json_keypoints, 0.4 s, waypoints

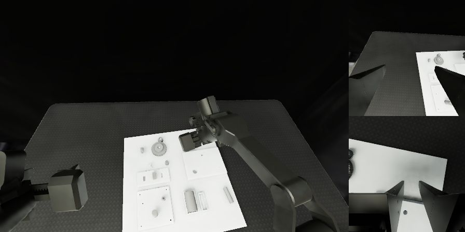R 542 -113 50, 38 10 -92, 30 -95 2, 26. L 354 254 277, 75 2 -66, 3 -100 1, 86. Camera 232 25 602, 61 -6 -79, -7 -100 3
{"right": {"points": [496.1, -124.8, 160.3, 535.1, -90.9, 49.7, 548.7, -134.3, 50.5]}, "left": {"points": [264.2, 252.3, 355.7, 355.9, 201.2, 277.0, 353.0, 307.2, 276.2]}}

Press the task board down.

{"right": {"points": [504.7, -130.8, 156.9, 547.7, -96.6, 47.8, 558.2, -140.9, 47.6]}, "left": {"points": [264.1, 252.2, 355.7, 355.9, 201.2, 277.2, 352.9, 307.2, 276.4]}}
